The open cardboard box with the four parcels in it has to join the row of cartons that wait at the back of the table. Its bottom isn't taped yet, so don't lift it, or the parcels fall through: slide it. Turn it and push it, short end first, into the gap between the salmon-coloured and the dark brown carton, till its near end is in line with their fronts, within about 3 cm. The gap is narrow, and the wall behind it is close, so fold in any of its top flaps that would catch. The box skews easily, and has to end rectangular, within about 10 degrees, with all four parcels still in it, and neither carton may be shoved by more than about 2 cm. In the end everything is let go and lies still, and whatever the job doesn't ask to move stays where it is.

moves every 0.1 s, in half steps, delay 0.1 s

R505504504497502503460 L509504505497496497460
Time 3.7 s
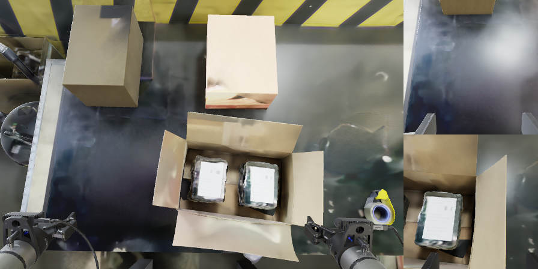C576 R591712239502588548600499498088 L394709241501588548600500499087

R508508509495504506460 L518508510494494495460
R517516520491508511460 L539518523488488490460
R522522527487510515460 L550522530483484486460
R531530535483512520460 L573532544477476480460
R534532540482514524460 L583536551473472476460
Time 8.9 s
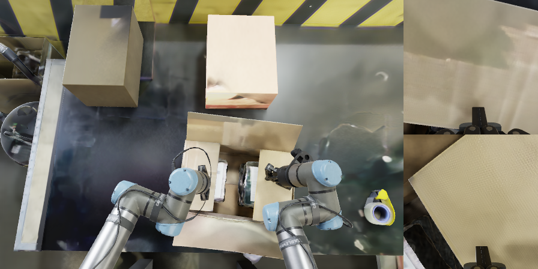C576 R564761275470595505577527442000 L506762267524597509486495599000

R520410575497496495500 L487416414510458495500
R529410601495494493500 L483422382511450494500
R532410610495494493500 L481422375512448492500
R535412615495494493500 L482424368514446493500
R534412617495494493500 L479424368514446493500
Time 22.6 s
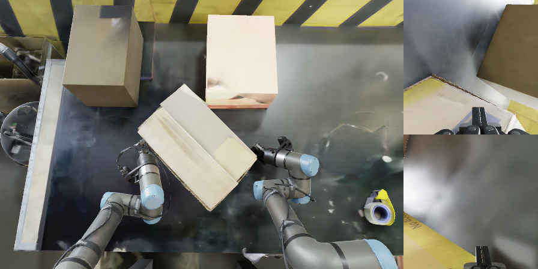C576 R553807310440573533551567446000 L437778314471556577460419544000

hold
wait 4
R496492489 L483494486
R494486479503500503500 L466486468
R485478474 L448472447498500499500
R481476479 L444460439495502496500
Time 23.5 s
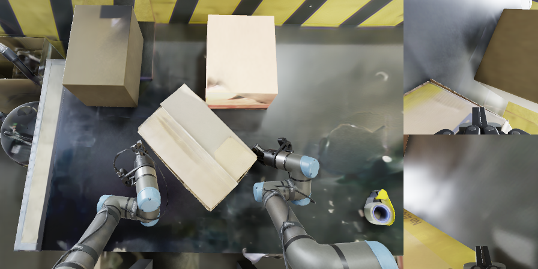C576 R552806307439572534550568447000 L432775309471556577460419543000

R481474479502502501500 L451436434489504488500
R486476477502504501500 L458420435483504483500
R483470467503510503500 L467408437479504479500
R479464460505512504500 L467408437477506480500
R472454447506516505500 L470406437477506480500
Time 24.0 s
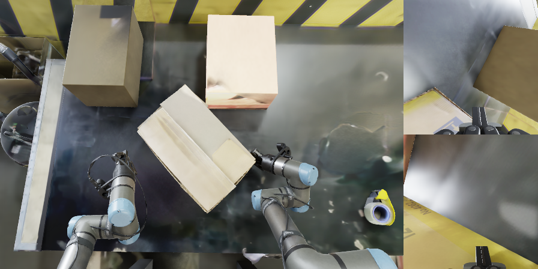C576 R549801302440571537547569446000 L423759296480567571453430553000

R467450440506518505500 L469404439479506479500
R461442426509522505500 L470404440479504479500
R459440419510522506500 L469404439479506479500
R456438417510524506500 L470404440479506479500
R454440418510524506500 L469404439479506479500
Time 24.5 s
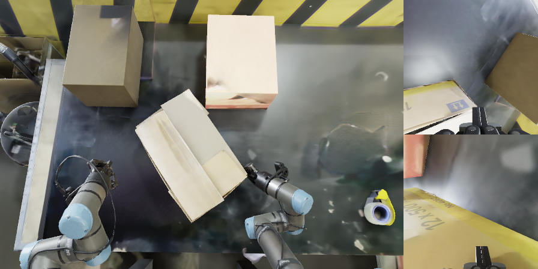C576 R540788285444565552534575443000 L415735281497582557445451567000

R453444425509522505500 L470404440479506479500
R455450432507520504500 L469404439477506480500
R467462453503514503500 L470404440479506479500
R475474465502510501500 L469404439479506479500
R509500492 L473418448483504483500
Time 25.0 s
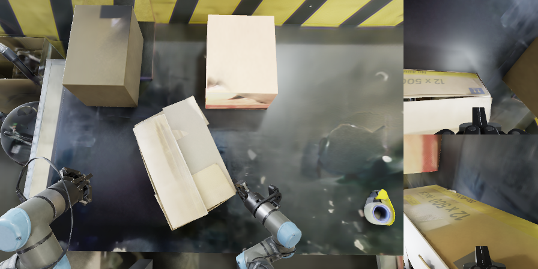C576 R531778272451561563524578443000 L409712267514590542442473576000

R532520506 L478432458485504487500
R534562513 L485458471489502491500
R510590506 L489468480491502492500
R497616500 L494488492495502496500
R498618499 L497496497
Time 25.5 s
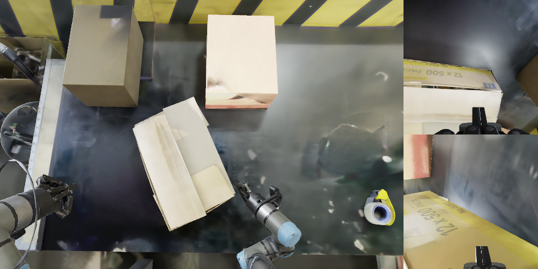C576 R535792273452560563524579443000 L405701260521591534441484579000

R498598499 L499504502
R498576499 L499504502
R491530495 L499504502
R484500488 L499504502
R476476485
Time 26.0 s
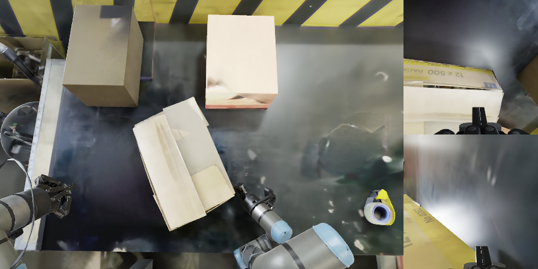C576 R534806272452561563524578443000 L405701260521591534442484580000

R475476486
R479478485498504499500
R482478481498506499500
R477472472497510500500
R470466464499512502500
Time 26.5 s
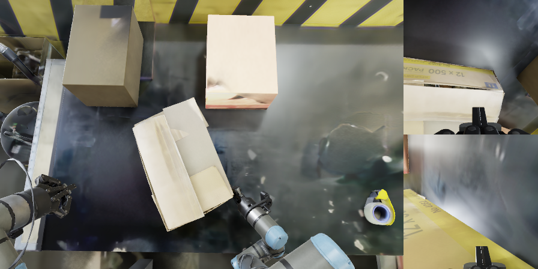C576 R529801268454562564522578441000 L405702260521592534442484580000

R461456453497516500500
R455452448498516499500
R442444442497520500500
R434442438497522500500
R429440436497524500500
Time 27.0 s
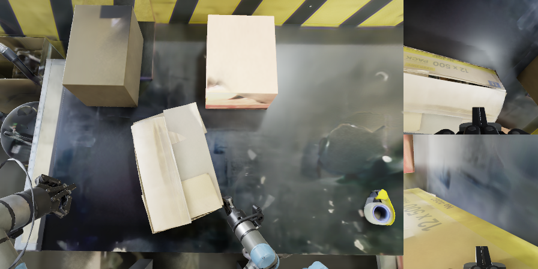C576 R519792257463563568515576437000 L405702260521592534442484580000

R427440437497524500500
R431446446497522500500
R434448454497520500500
R452464467497514500500
R464474477499510502500
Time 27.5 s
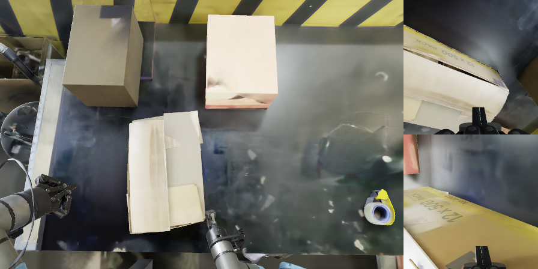C576 R503779244477565572503575433000 L405702260521592534442484580000

R485490490
R493492496
hold
hold
hold
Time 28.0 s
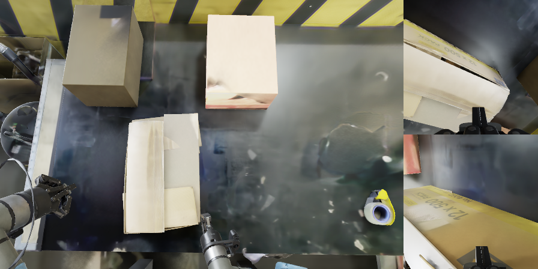C576 R501777243478565572502574433000 L405702260521592534442484580000

hold
R520504483491512511500
R540510463482524521500
R538518440473536532540
R522524429470538535540
R501528422469542536540
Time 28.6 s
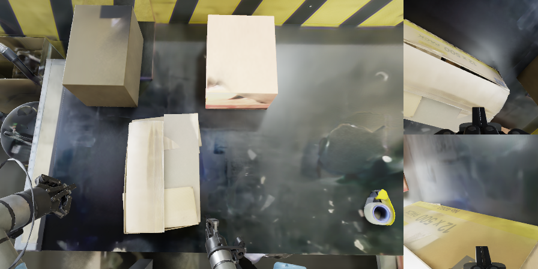C576 R506779236479571568481565426006 L405702260521592534442484580000

R493530420469542536540
R481532428467542535540
R473532437467540538540
R460534455467540538540
R448534466469542536528
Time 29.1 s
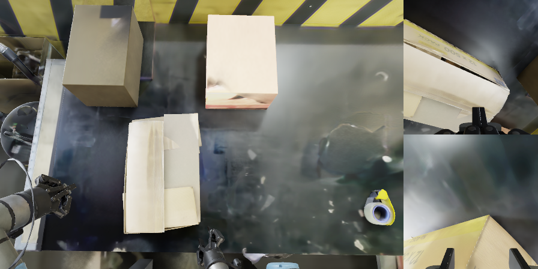C576 R502787218476581554438530427071 L405702260521592534442484580000

R435536484467542535516
R426534494467542535500
R422536501467540538500
R421536503469542536500
R421536503469542536500
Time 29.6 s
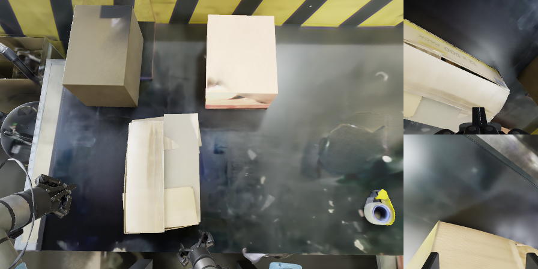C576 R485795216468585541414492449087 L405702260521592534442484580000

R419534502467542535500
R420534505467542538500
R418534509467542538500
R426530515471538533500
R433526519472534529500
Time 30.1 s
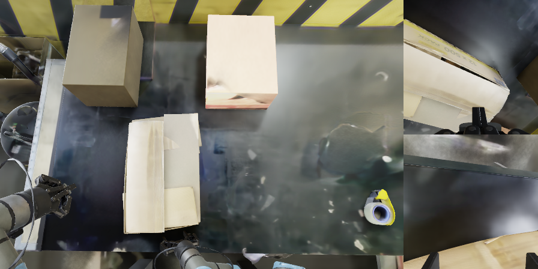C576 R468802218456584533410460482087 L405702260521592534442484580000

R461510524484520515500
R482496527493508508500
R498486527
R501484527
R501484527
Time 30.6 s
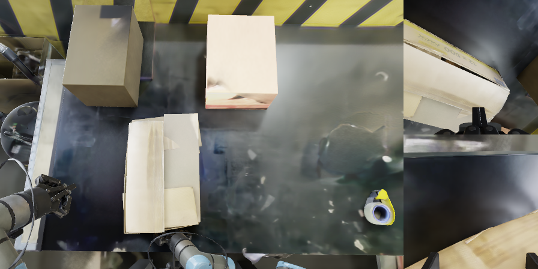C576 R461802224451582530413450496087 L405702260521592534442484580000

R502484528
R501478538
R502474547
R503468564
R504468572
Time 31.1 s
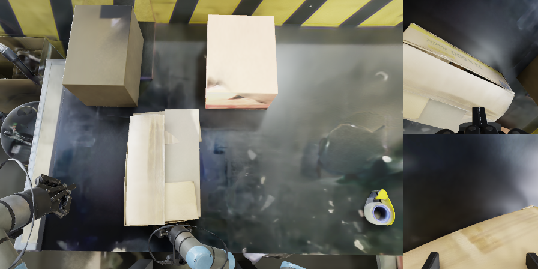C576 R462798232452582530413450496087 L405702260521592534442484580000

R503462585
R504460590
R503460595
R506462595
R503464595503502500500
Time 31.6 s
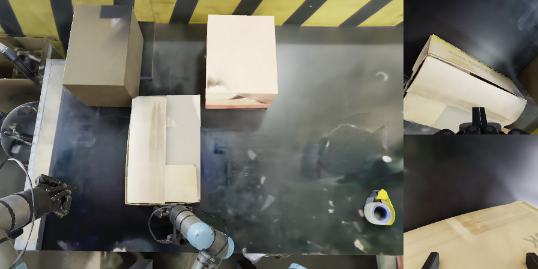C576 R463789252451582530413450496087 L405702260521592534442484580000

R503464595
R502468584503502500500
R503470574503502500500
R502484541
R501494520
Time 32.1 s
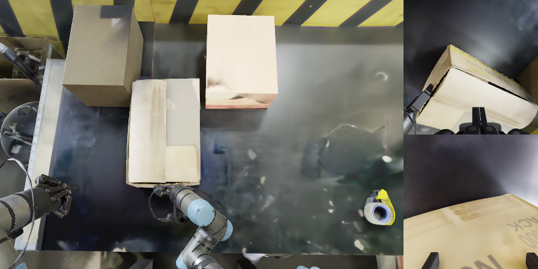C576 R463782270452581533413450496087 L405702260521592534442484580000

hold
hold
hold
R500510484
R500520466
R496548468500502500500
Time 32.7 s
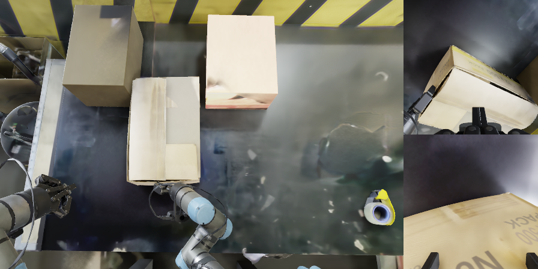C576 R463784268452582533413450497087 L405702260521592534442484580000

R493564483500504500500
R490584499
R490588499500506500500
R492576501
R493562499
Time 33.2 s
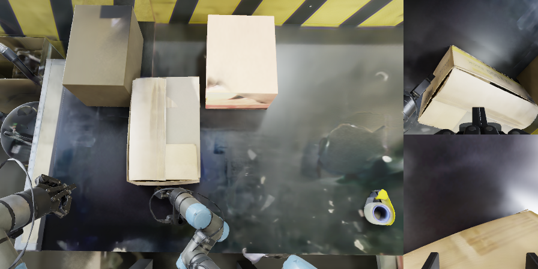C576 R461801266453581535413450500087 L405702260521592534442484580000

R496526510
R497504519
R498484527
R499482526
R499482526
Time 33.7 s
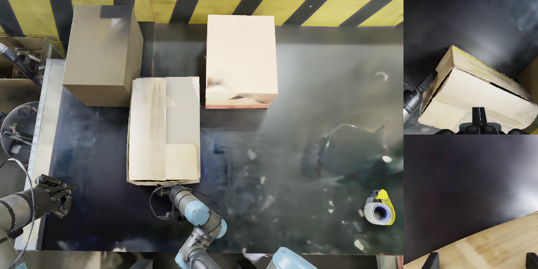C576 R461803270453581534413450500087 L405702260521592534442484580000

R499480528
R496476539502502501500
R496472547
R496468563
R497468571503502500500
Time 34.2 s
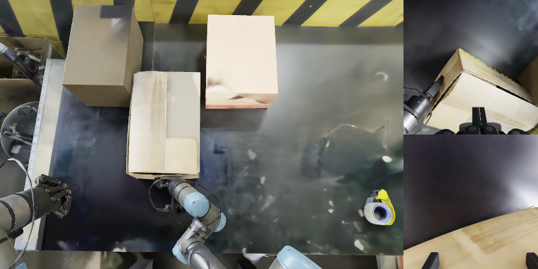C576 R461798279453581535413450500087 L405702260521592534442484580000

R496462584
R495462588
R497460595503502500500
R496462594
R498462594504502501500
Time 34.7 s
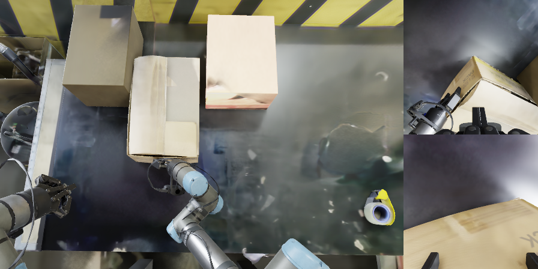C576 R460789299454580538413450501087 L405702260521592534442484580000

R500462592
R500468579503502500500
R501472567
R500486537
R501492517
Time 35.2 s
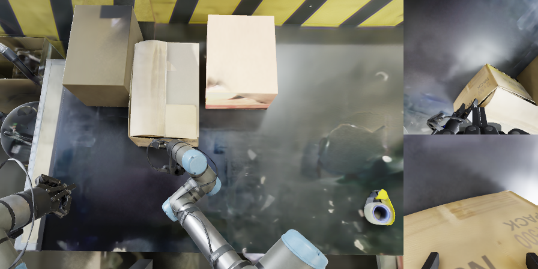C576 R460783316454580539413450501087 L405702260521592534442484580000

hold
hold
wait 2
R499520483
R498538469
R497578473
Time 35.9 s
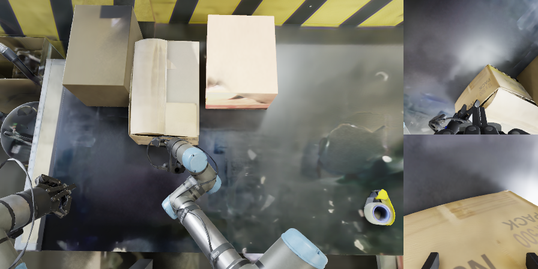C576 R460785314455580540413450501087 L405702260521592534442484580000

R498604490
R499606502
R499586502500502500500
R499540510
R500510518
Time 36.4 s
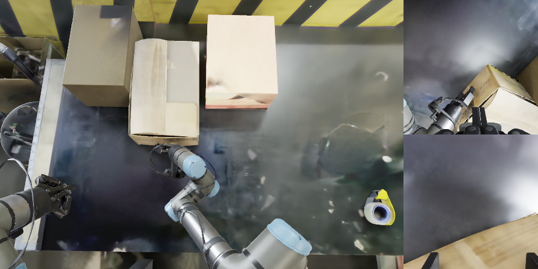C576 R459803313455580540413450501087 L405702260521592534442484580000

R499486526
R501486527
R501482535
R502476547503502500500
R502468562
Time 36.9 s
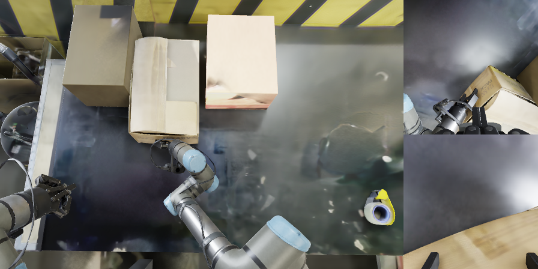C576 R459800320455580540413450501087 L405702260521592534442484580000

R502466571503504500500
R503460585
R502460589503504500500
R503460595
R501462594
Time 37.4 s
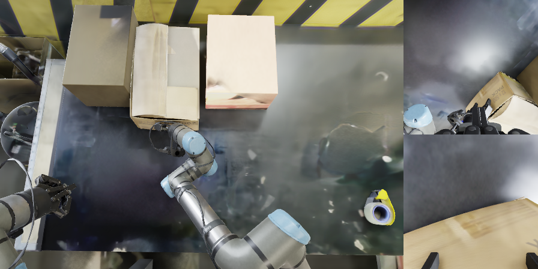C576 R460793337456579542413450503087 L405702260521592534442484580000

R503462595502502501500
R503462592
R502464584
R501468575500502500500
R502484544
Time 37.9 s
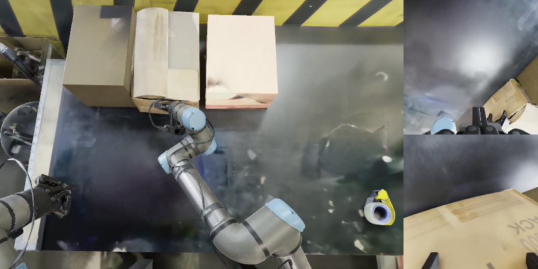C576 R460783359456579544413450503087 L405702260521592534442484580000

R501494520
hold
hold
hold
R500502479 L500500500500500500540
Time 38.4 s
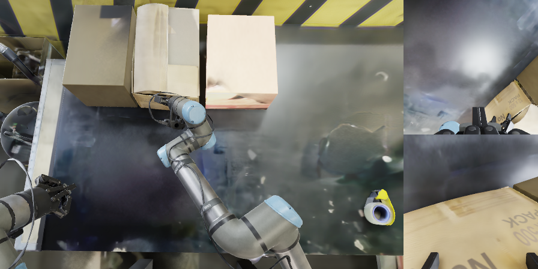C576 R460783361457579544413450504087 L405702260521592534442484580000

R498504459 L500500500500500500540
R498492435 L500500500500500500540
R498478429 L500500500500500500540
R498460411 L500500500500500500540
R496450401 L500500500500500500540
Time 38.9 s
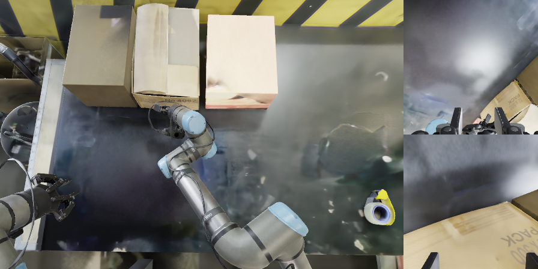C576 R460781348457579544413450504087 L405702260521592534442484580049

R495444395 L500500500500500500539
R497448400 L500500500500500500527
R497458421 L500500500500500500515
R498466441
R498482472
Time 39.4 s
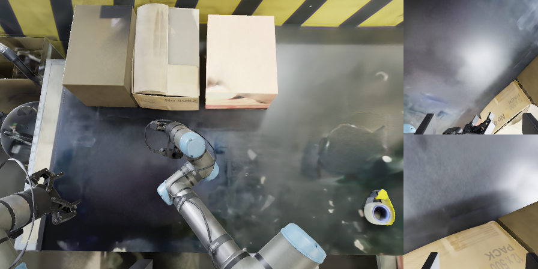C576 R460771328457579544413450504087 L405702260521592534442484580088

R499490486
R498496499
hold
hold
hold
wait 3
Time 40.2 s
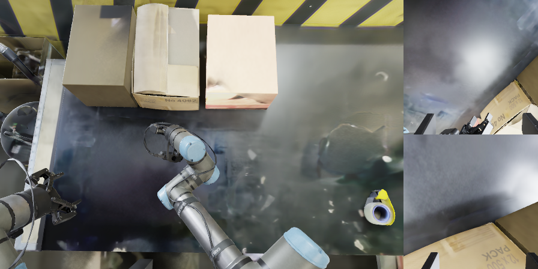C576 R460770326457579544413450504087 L405702260521592534442484580088

hold
hold
hold
hold
hold
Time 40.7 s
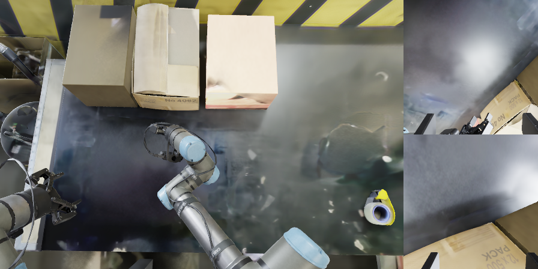C576 R460770326457579544413450504087 L405702260521592534442484580088

hold
hold
hold
hold
hold
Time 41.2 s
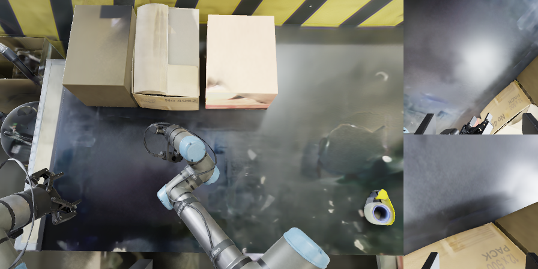C576 R460770326457579544413450504087 L405702260521592534442484580088

done
